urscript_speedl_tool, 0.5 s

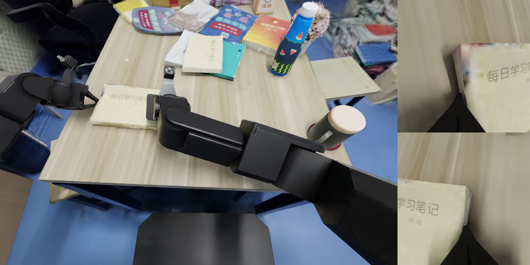R -109 435 337, -31 73 61, 95 29 12, 0. L -316 435 355, 42 81 40, 91 -33 -26, 0. Base. Camera 457, 0 87 49, 100 0 0

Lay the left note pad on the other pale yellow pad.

speedl(in_tool([0.048, -0.002, -0.041, -0.04, 0.00, 0.01]), a=5) # right
rq_move(255) # right
speedl(in_tool([0.036, 0.022, -0.064, 0.01, 0.01, 0.00]), a=5) # left
rq_move(255) # left
set_base([0.000, 0.000, 0.000])
